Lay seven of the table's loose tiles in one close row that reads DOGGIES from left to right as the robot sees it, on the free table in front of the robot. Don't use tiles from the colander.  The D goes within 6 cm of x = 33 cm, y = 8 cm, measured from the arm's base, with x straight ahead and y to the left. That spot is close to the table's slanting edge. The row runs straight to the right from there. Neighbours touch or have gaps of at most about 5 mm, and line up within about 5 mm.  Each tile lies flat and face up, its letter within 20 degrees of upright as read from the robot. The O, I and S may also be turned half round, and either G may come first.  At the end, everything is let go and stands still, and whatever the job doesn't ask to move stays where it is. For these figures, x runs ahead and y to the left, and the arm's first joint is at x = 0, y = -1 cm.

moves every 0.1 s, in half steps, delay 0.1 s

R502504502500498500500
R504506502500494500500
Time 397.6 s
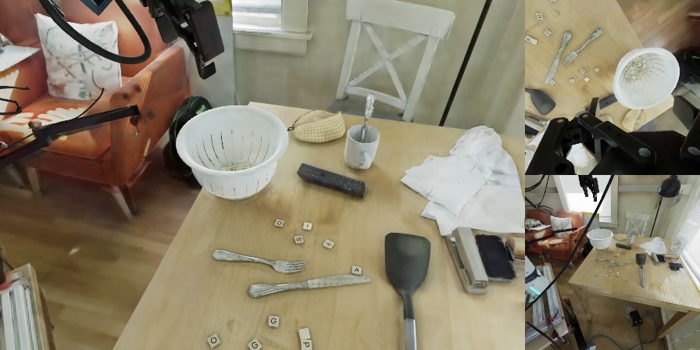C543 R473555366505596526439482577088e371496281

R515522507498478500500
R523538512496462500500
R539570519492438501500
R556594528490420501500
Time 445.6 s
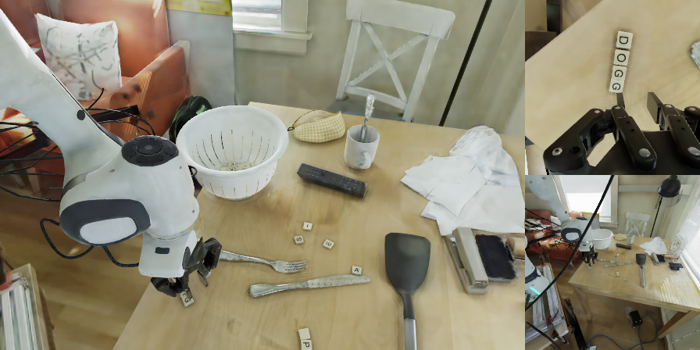C543 R462660343502600498573499569033e403502319

R565486544500372506500
R575494541498366506500
R579502539496364504500
R581506539494362504500
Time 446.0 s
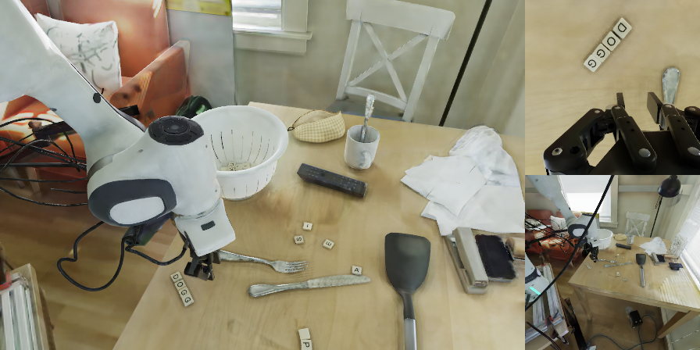C543 R471657352502600502520498598033e406503319

R581510541494360502500
R581510541494360502500
R581508541494360502500
R583508540494360504500
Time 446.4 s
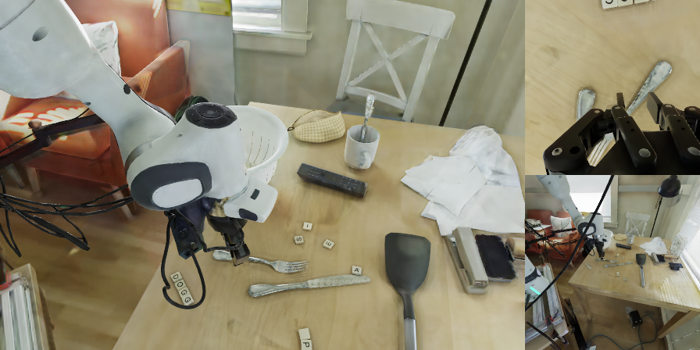C543 R482657359502600501453500588033e412507322

R585506540494362504500
R585504540494362502500
R587504540494362502500
R585506540494360502500
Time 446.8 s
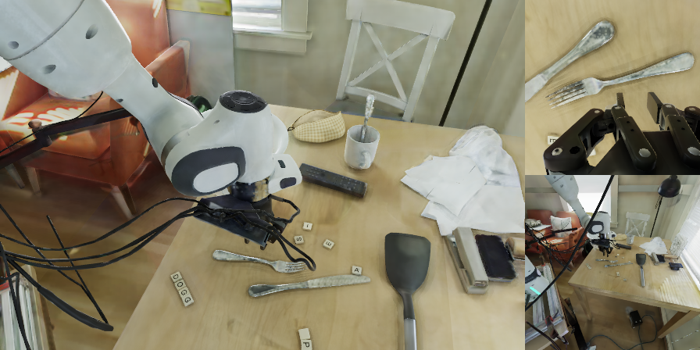C543 R492658367502600501408501539033e420512324

R587506540494360502500
R589506540496362502500
R591504538496362502500
R589504538496364502500
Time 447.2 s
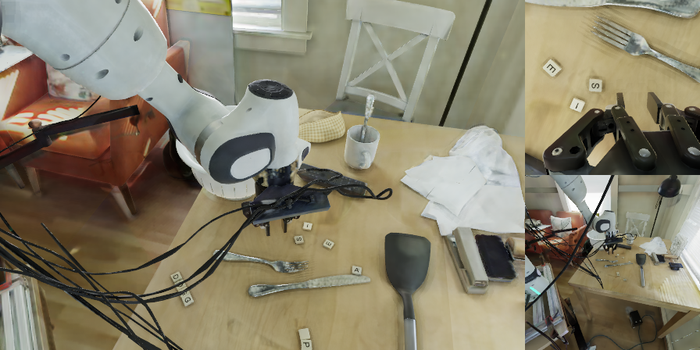C543 R503658375502600502404502472033e428517324

R589504536494366502500
R582506532494378502500
R576506529496390502500
R563516520496412502500
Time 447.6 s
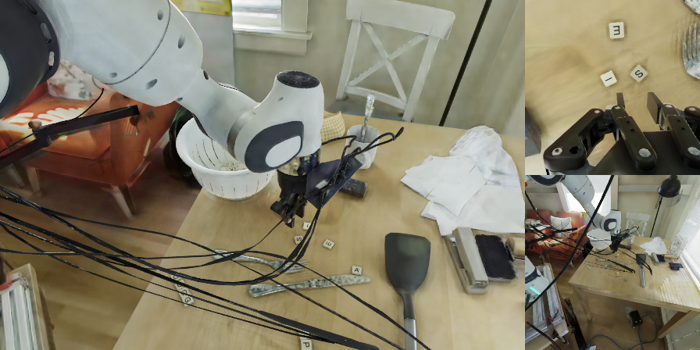C543 R514658382501600502439502421033e436524324

R551526513496430500500
R538540501496454500500
R526550496496468502500
R519544491496480502500
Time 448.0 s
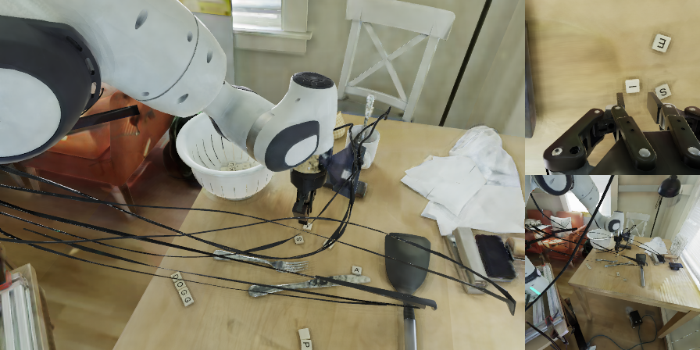C543 R519662386501600502466502406033e441531324

R517532489496486500500
R517520487498490500500
R517514487498492498500
R517508487498492498500
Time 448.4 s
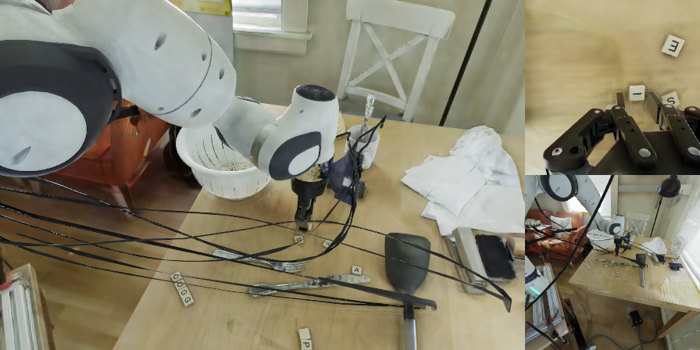C543 R520667386499600501470501405033e443535325

R517508487498492498500
R517504487498492498500
R517502487500492498500
R515500487500492498500
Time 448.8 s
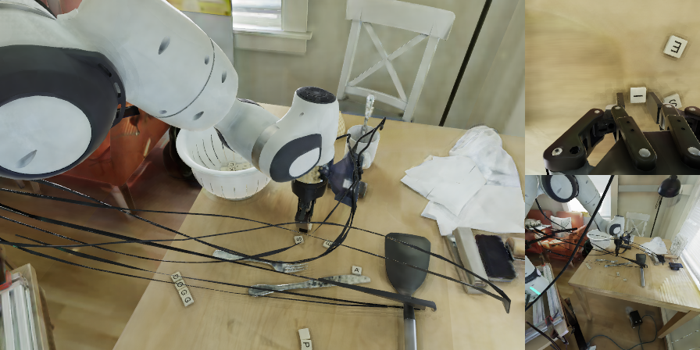C543 R520668386499600501470500405033e444536326

R515500487500492498500
R515500487498492498500
R513500489498494498500
R508500493
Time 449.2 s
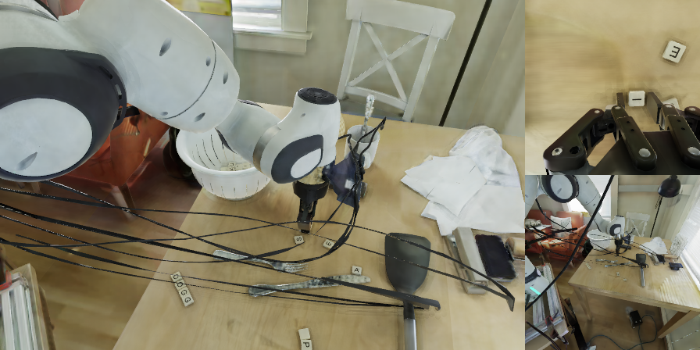C543 R521668385500600500472500404033e444536325

hold
hold
hold
hold
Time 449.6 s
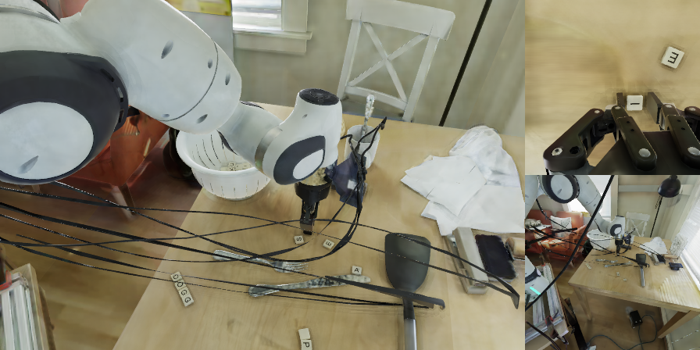C543 R522669384500600500473500404033e444536325

hold
hold
R500500498500500500467
R500500498500500500467
R500500498500500500470
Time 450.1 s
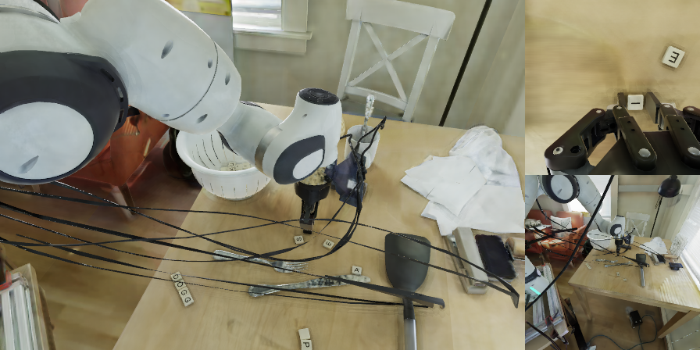C543 R522668385500600500474500404026e444536325

R498502498500500502480
R498502498500500502483
R498502498500500502483
R498502498500500502483
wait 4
R498496500
R498492500
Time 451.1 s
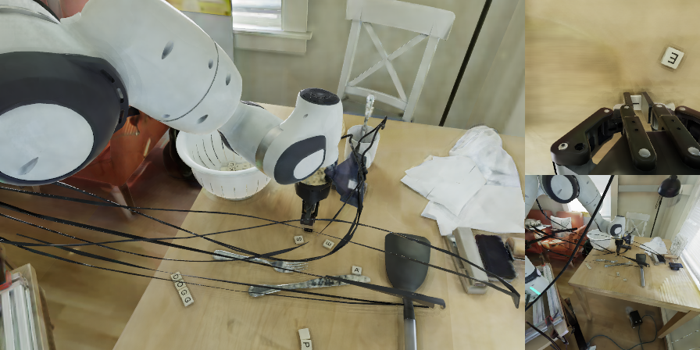C543 R522668384500600500474500404017e444536325

R498472500
R496452500
R477440484500508500490
R458428467500516498490
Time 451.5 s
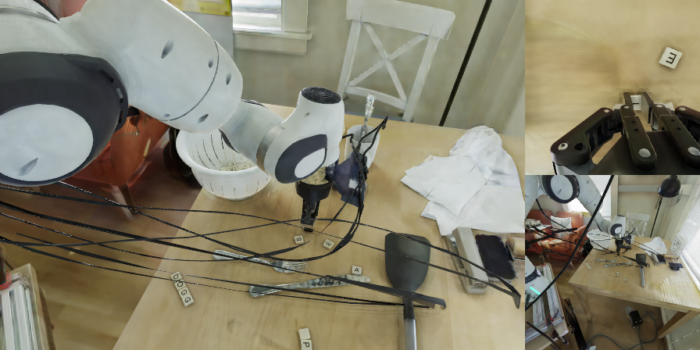C543 R522667384499600500474500404017e444535324

R417438434500530498490
R381450406500540498490
R358462383502548498490
R345470370502554496490
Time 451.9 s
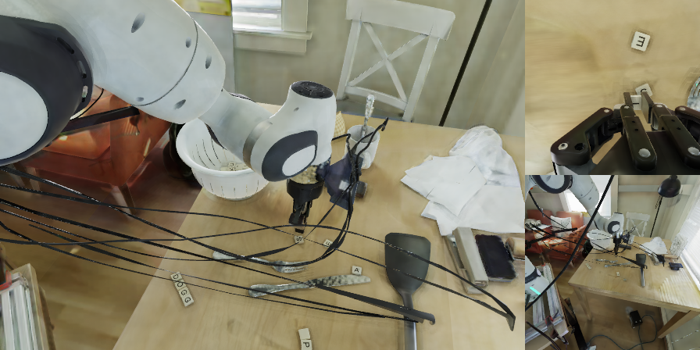C543 R514662377498600500464499407017e439527321

R338470363502556496490
R338468363502558494490
R339466367502558494490
R343464368501558492490
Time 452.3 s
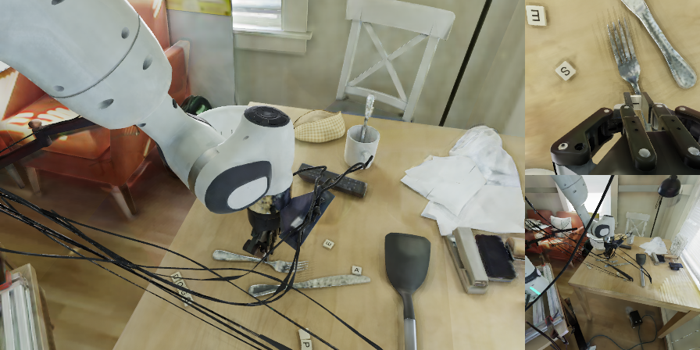C543 R494663360497600499442498418017e429514314

R349466376501556492490
R358468383501552492490
R379482404503546492490
R396498421503540492490
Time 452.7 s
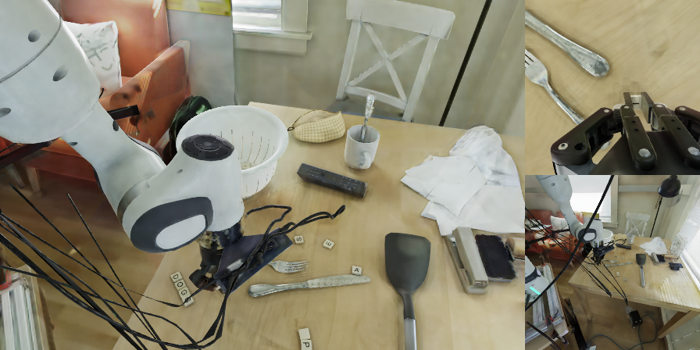C543 R474663342497600498425496434017e419505308

R426516445503532492490
R447528464503526492490
R471522482503518492490
R488518495503512492490
